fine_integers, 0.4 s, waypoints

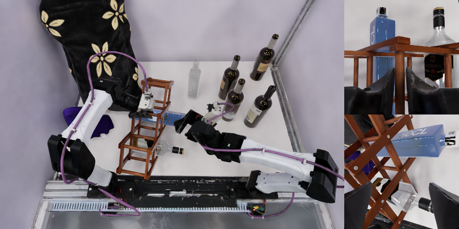R 216 -16 210, 81 35 -47, -6 -75 -66, 84. L 262 123 224, -6 -80 -59, -97 20 -17, 12. Camera -160 12 968, 49 3 -87, 1 -100 -3
21639,-1602,20957,-22168,4898,-11060,8392,26249,12316,22398,14158,-18995,9032,1234

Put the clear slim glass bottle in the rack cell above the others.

36552,-5110,25664,-26734,175,-11379,8440,26247,12310,22401,14159,-18984,9042,0
